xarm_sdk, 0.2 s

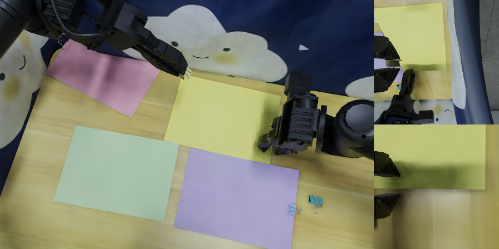R 382 -157 21, 0 0 -100, -4 -100 0, 29. L 474 111 210, -9 -73 -68, -8 -67 74, 16. Camera 174 33 793, 29 6 -96, 19 -98 0
right.set_servo_cartesian([382.1, -157.4, 21.1, 180.0, 0.2, -2.3])
right.set_gripper_position(230)
left.set_servo_cartesian([473.5, 111.0, 209.9, 132.6, 0.0, -6.7])
left.set_gripper_position(123)

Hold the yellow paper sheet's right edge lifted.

right.set_servo_cartesian([381.4, -158.9, 17.2, 180.0, 0.2, -2.3])
right.set_gripper_position(0)
left.set_servo_cartesian([472.9, 110.7, 208.9, 132.6, 0.1, -6.7])
left.set_gripper_position(113)
